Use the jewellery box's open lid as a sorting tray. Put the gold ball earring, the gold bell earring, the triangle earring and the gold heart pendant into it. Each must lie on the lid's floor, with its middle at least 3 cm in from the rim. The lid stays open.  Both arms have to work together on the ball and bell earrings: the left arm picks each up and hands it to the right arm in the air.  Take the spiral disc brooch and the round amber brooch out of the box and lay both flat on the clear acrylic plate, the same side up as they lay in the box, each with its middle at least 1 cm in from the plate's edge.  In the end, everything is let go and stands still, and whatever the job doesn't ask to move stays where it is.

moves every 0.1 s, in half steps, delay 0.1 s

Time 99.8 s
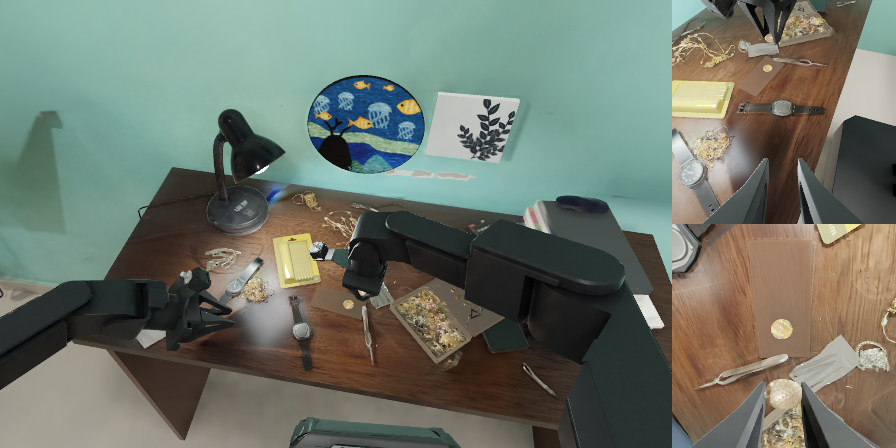C549 R518686369501600501532499595026e574607326 L461670345579558523527501404021e376613283

R439520516498520504500
R451526513498518504500
R461520515500516504500
R479506510500510502500
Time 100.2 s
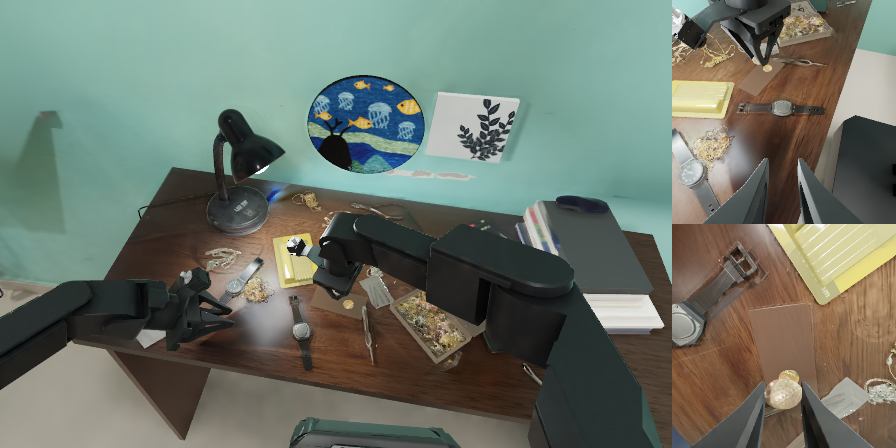C549 R506691372500600501544499590026e563610327 L461670345579558523527501404021e376613283

R490510507
R494516504
R494520502500504500500
R494518500
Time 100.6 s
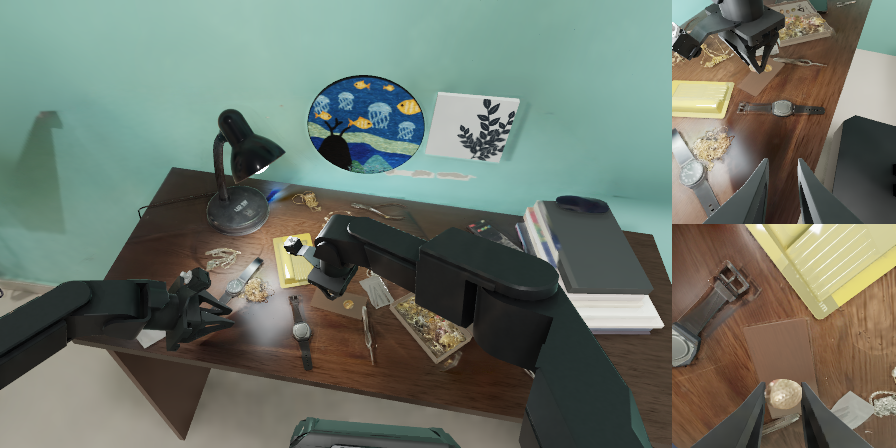C549 R505694372500600501547499588026e560612327 L461670345579558523527501404021e376613283

R494508500
R498508502
R498512502
R498514502500502498500
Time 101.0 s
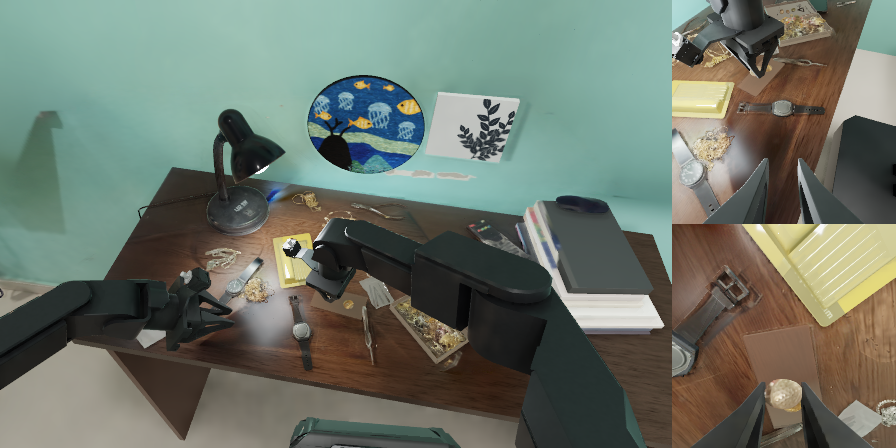C549 R504695373499600501547500588026e558613326 L461670345579558523527501404021e376613283

R496512498
R496510500
R500506500
R500504500
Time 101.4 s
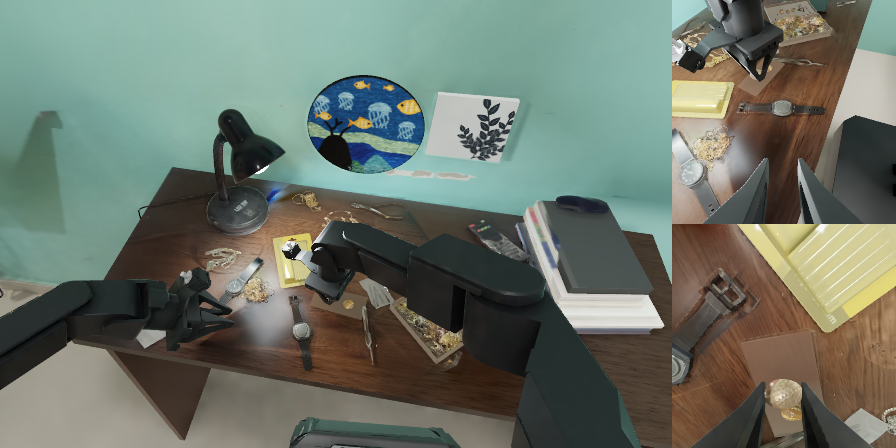C549 R504697373500600500548500588026e557614326 L461670345579558523527501404021e376613283

hold
hold
R500502500500500500514
R500502500500500500512
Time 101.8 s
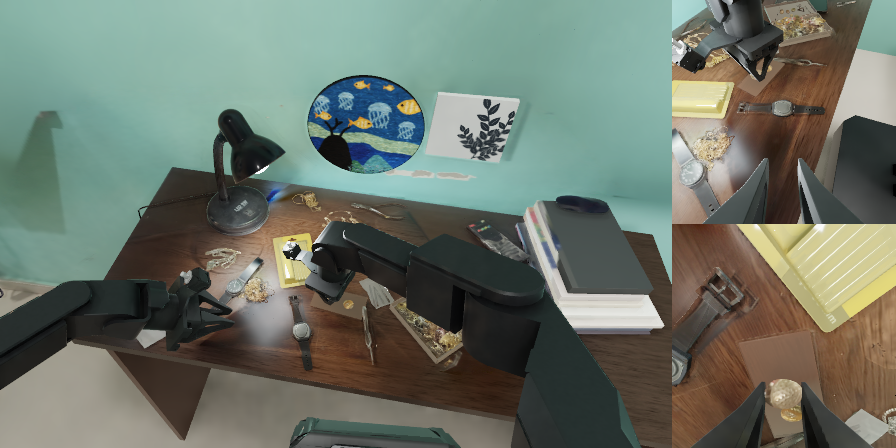C549 R504698373500600500548500588027e557614326 L461670345579558523527501404021e376613283

R498500500500500500508
hold
hold
hold
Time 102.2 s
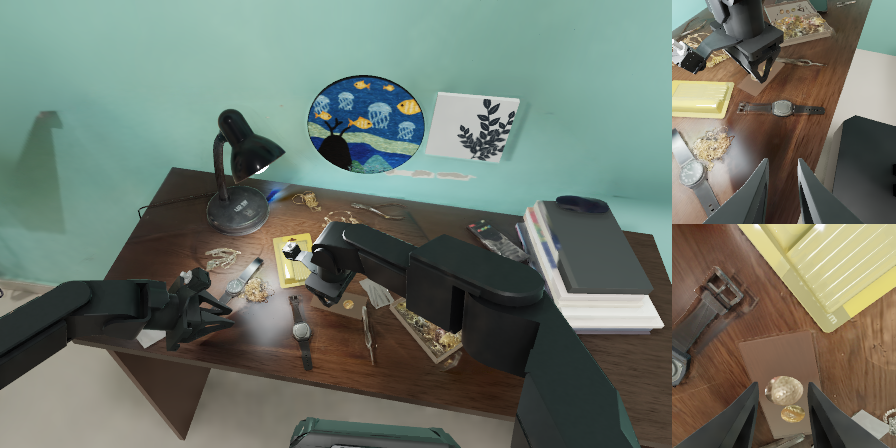C549 R504698373500600500548500588036e556614326 L461670345579558523527501404021e376613283

R502474502
R504450504
R500416494
R504388496
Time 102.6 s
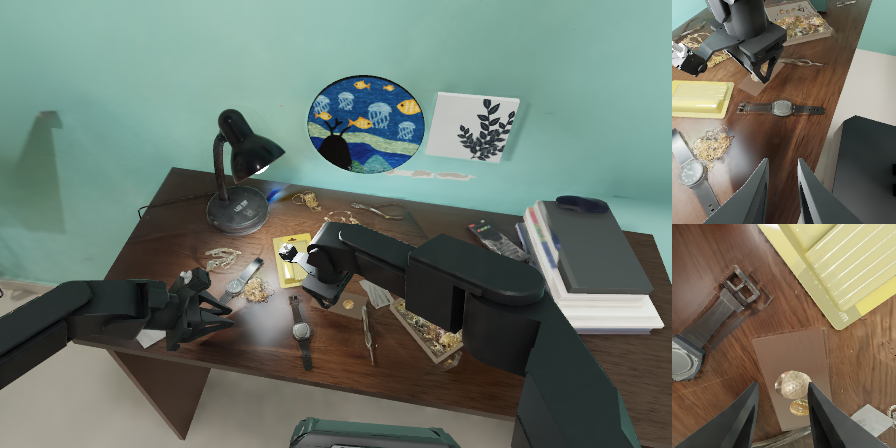C549 R503693370503600499548500588036e559612326 L461670345579558523527501404021e376613283

R507398481504500506500
R499418464502498506500
R496454466500494504500e532468502
R497472490502496504500e514472503
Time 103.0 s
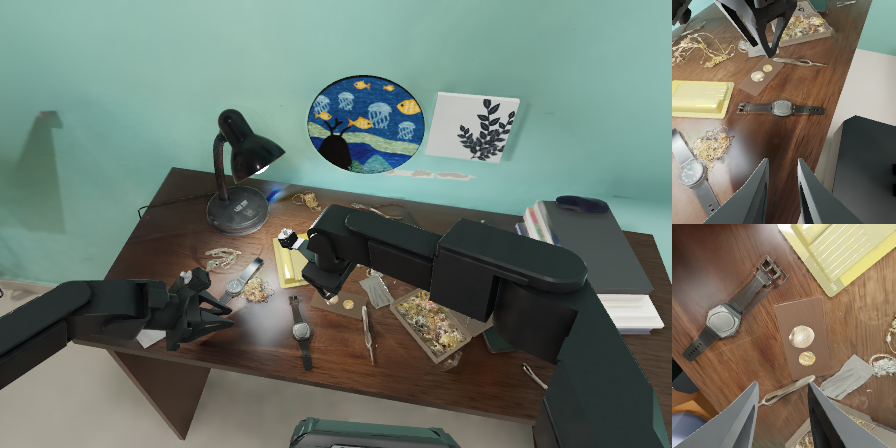C549 R502679364500600499548501588036e567607327 L461670345579558523527501404021e376613283

R513482509
R512490505
R512492505
R512492505
R510492505
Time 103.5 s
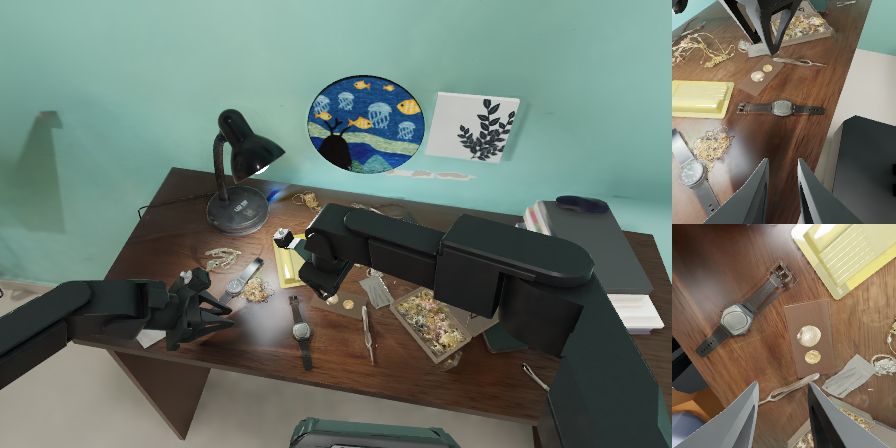C549 R503678365500600500548500588036e567605328 L461670345579558523527501404021e376613283

R508494505
R504498502
hold
hold
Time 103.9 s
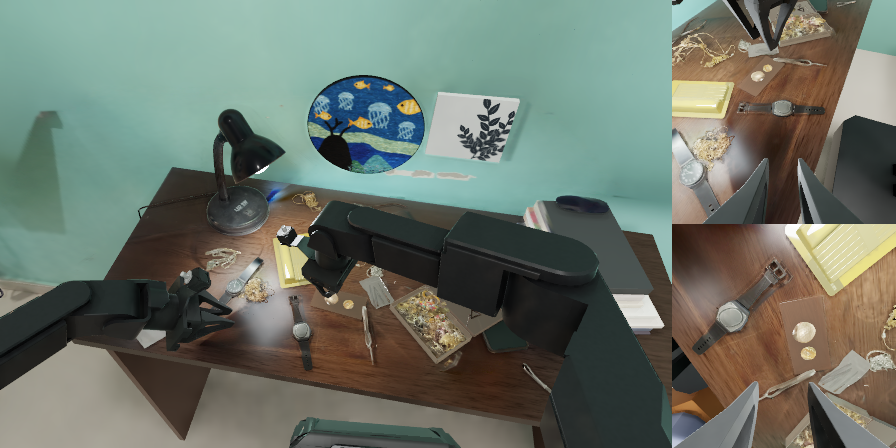C549 R504677365500600501548499588036e568604328 L461670345579558523527501404021e376613283

hold
hold
hold
hold
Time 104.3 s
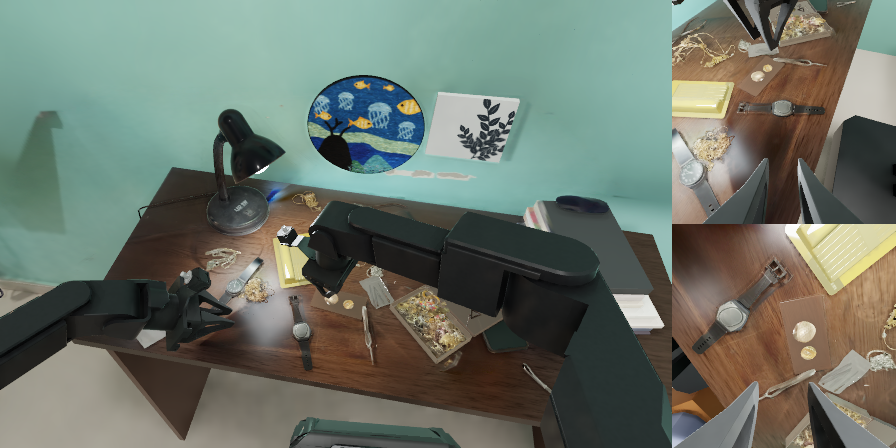C549 R504677365500600501548499588036e568604328 L461670345579558523527501404021e376613283

hold
hold
hold
hold
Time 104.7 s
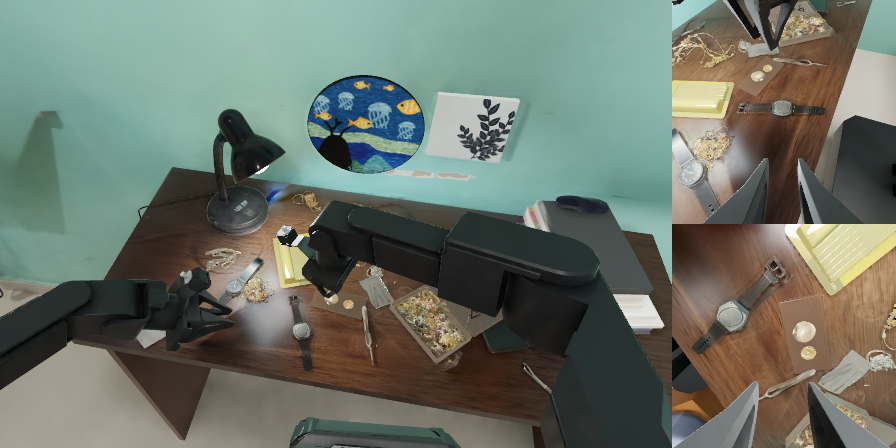C549 R504677365500600501548499588036e568604328 L461670345579558523527501404021e376613283

hold
hold
hold
hold
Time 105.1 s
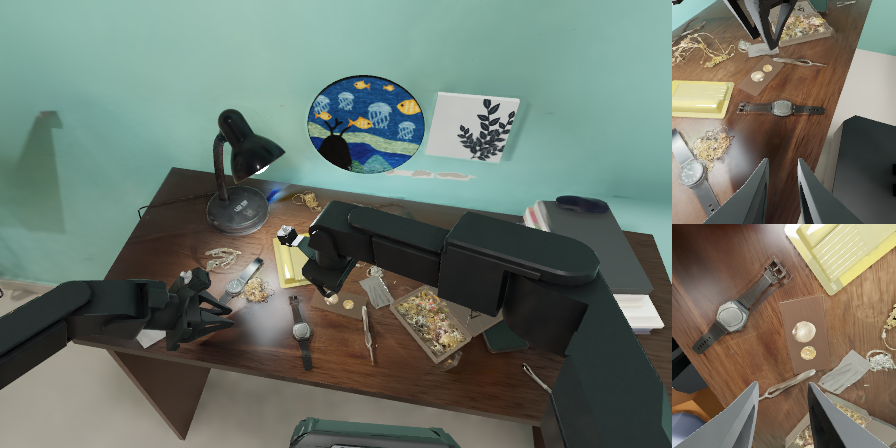C549 R504677365500600501548499588036e568604328 L461670345579558523527501404021e376613283

done
